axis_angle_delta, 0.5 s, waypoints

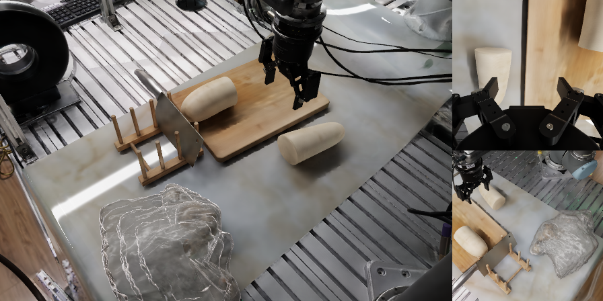R 494 -95 132, 0 1 -100, 100 -8 0, 86. Camera 138 395 709, 44 -41 -80, -65 -76 3

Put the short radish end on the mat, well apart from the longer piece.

position: 14.8 8.6 -1.9; rotation: 0.63 0.77 0.12 0.2; gripper: 8.6
